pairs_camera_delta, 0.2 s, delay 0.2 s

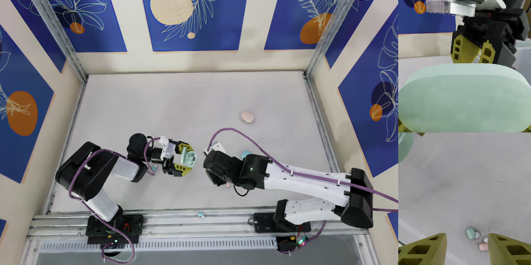R 61 127 867, -28 2 96, 83 -50 26, 35. L -30 100 866, 99 14 -9, -17 84 -51, 58. Camera 961, -1 -52 -86

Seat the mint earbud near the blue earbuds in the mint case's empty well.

R: position x=+8 y=+14 z=+22 rotation rx=-9.4 ry=+3.7 rz=+21.6 grip=+1 | L: position x=+0 y=+0 z=+0 grip=-40
